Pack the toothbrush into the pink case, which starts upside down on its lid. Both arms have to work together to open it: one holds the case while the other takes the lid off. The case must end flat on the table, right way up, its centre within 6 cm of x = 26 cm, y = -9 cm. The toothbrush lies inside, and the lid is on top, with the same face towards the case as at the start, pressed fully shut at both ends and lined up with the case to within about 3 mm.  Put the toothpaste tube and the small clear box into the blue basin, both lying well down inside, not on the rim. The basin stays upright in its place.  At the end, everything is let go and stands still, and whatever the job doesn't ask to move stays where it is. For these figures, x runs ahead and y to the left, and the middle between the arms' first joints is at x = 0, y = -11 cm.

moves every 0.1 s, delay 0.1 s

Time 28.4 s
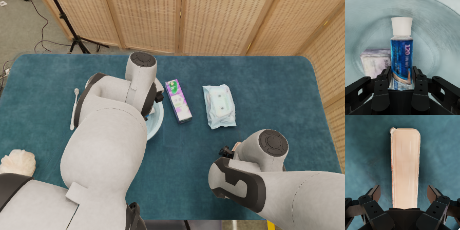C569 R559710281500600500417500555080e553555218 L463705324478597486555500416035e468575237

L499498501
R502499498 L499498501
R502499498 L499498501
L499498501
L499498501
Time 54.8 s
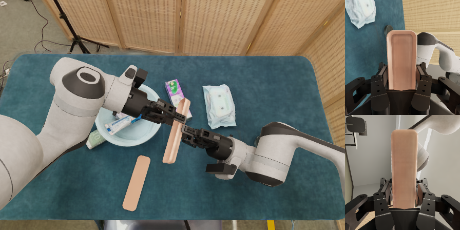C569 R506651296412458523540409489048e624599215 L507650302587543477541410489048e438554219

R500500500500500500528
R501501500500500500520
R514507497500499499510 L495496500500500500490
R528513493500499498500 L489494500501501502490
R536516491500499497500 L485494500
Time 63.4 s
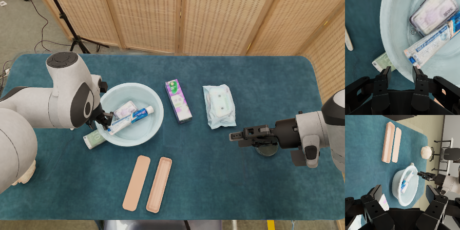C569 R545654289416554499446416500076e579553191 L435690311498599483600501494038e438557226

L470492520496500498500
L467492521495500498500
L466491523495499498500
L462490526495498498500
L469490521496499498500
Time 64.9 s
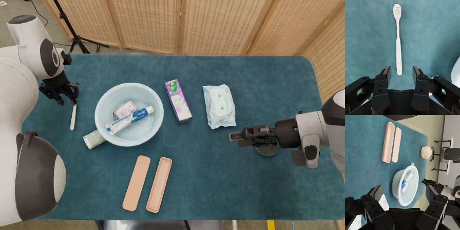C569 R545654289416554500446416500076e579553191 L400695335499596472600502504038e436577253

L493516506498501497500
L496511506500502497500
L496506507501502497500
L496503506502502497500
L495502505502501497500
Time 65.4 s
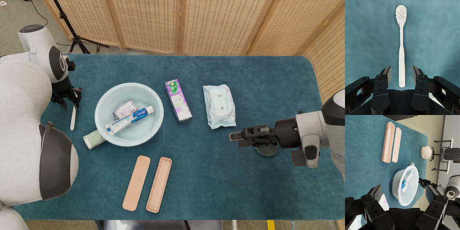C569 R545654289416554500446416500076e579553191 L399706336499595468600502505038e436585259

L495501505502501497500
L495499505502501497500
L495498505503502498500
L496497505503502498500
L496497505503502498500
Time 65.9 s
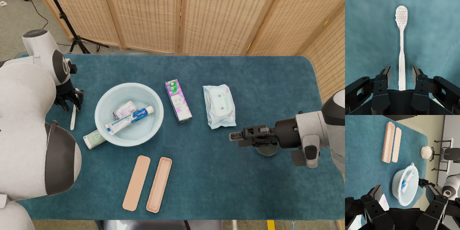C569 R545654289416554500446416500076e579553191 L399711336499595468600502505038e436587261

L497495504502502497500
L496492504502501497500
L496490504502501497500
L496488505502501497500
L496488505502501497500
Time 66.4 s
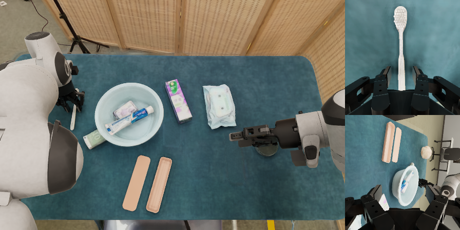C569 R545654289416554500446416500076e579553191 L399713336499595468600503505038e436588261

L496488505502501497500
L496488505502501497500
L496489503502501498500
L498490500
L501492498
L503494497
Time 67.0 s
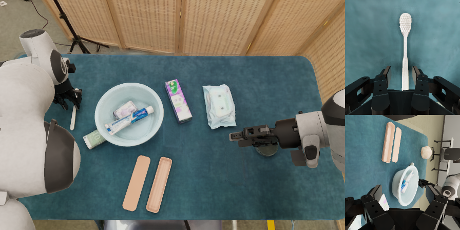C569 R545654289416554500446416500076e579553191 L397711338500596470600501504038e435588261

L504496496
L503498495
L502500494
L501500495
L501500496
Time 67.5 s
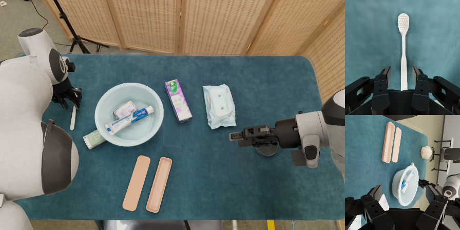C569 R545654289416554500446416500076e579553191 L398710338501596471600500504038e435587261

L501500498
hold
hold
hold
hold
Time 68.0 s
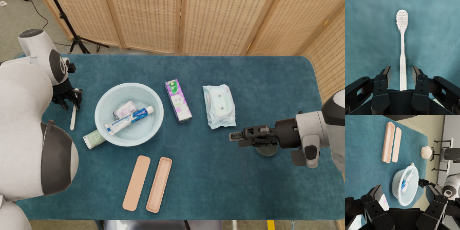C569 R545654289416554500446416500076e579553191 L398710337501595470600500504038e435587261

hold
L498500500
L498500500
L498500500
L498500500
L499502500
L500505499
L501508499
L501510499
L501510500
L500509502
L500509504
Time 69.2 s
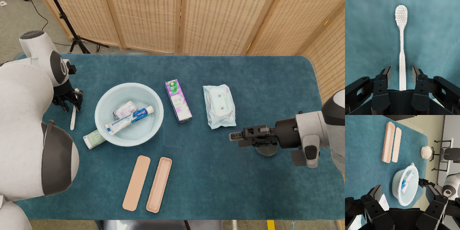C569 R545654289416554500446416500076e579553191 L398711336501595469600500504038e435587260

L500508505
L500508505
L500508505
L500509505501499500462
L500508505501499500462
L500507505501499500464
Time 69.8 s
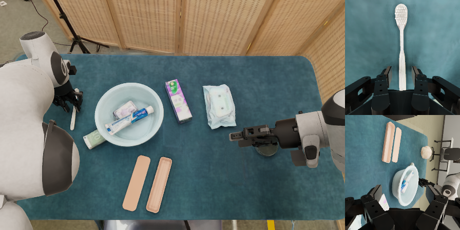C569 R545654289416554500446416500076e579553191 L398712335501595469600500504031e435587261

L500504505501500500473
L501503505501500500482
L502503504501500500490
L501503503501500500491
L501503503500500500491
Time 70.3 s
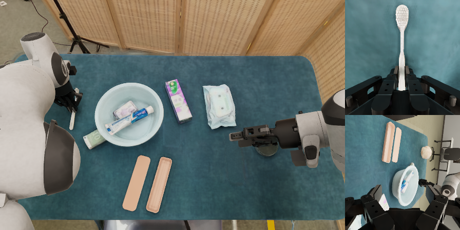C569 R545654289416554500446416500076e579553191 L398713336501595470600500504010e435587261

L501503503
L501503502
L500503501
L500503501
L500503500
L500479500
L500456500
L501434499
L502415493
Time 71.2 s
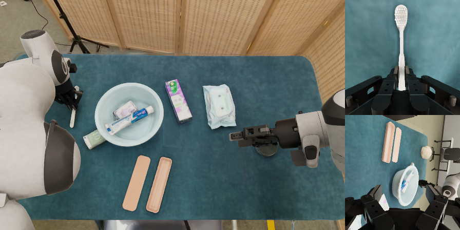C569 R545654289416554500446416500076e579553191 L399710338501596472600500504010e435587260

L500428489
L513437474497500501491
L525449460496501501491
L535465450495502502491
L540475445495502502491
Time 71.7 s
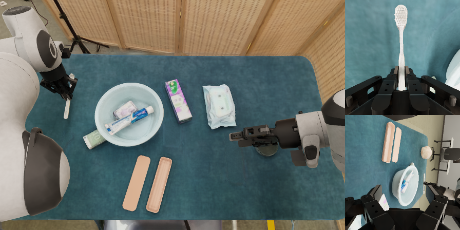C569 R545654289416554500446416500076e579553191 L402690340502596474600499502010e436578254

L539483443496502501491
L524487453497501501491
L521489455498501501491
L521489456498502502491
L525489454499502502491
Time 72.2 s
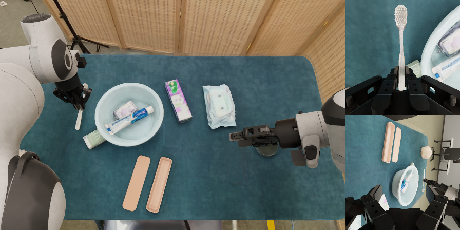C569 R545654289416554500446416500076e579553191 L418686327501595470600499498010e441568243

L520489461
L523489459499502502491
L524490458
L527490455499502502491
L520491462
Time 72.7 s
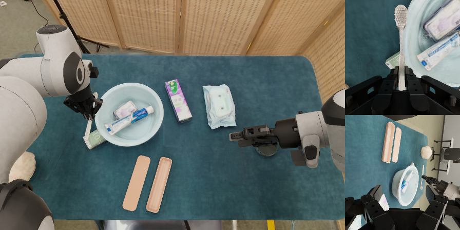C569 R545654289416554500446416500076e579553191 L427686318499595469600499494010e442563236

L522490461500502501491
L523490460500502501491
L528491457499503501491
L522491463
L524491462500502502491
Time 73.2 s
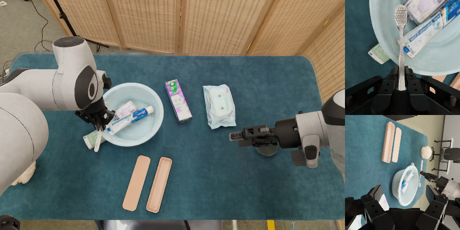C569 R545654289416554500446416500076e579553191 L440685307498595468600499491010e441558228

L524492461500502502491
L528492458500503502491
L521492464
L522492464500503501491
L523492463
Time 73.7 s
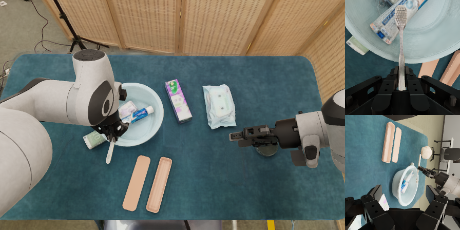C569 R545654289416554500446416500076e579553191 L450685298497594467599499487010e440555222

L526492460500503502491
L519493466500502502491
L521493465501503502491
L522493464501503502491
L526493461500503502491
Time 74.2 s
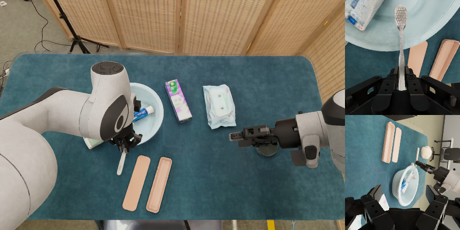C569 R545654289416554500446416500076e579553191 L462684288496594466599499484010e439553216

L519493467500502502491
L520493466501503502491
L521493465501503501491
L525493462501503501491
L519493468
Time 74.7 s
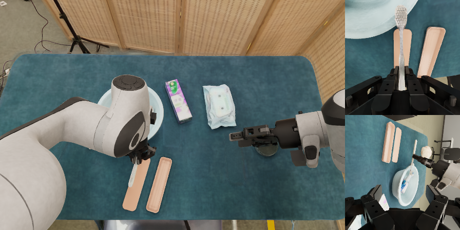C569 R545654289416554500446416500076e579553191 L472684279494594466598499480010e439552212

L521494467500502501491
L523495466
L528496462500502501491
L521496468
L518508471
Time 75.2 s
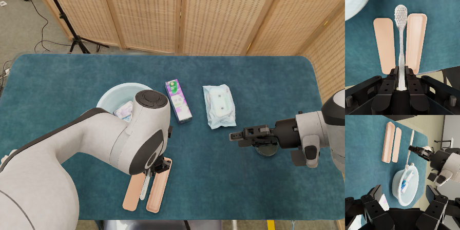C569 R545654289416554500446416500076e579553191 L484684268491594466597500475010e439552209

L514519475500500500491
L507519480
L502526485
L498528490
L496528493
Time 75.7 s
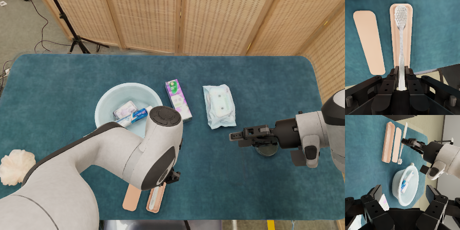C569 R545654289416554500446416500076e579553191 L490689262491594466597500474010e442552209

L496521494
L496518495
L497515495
L498513495
L498512494
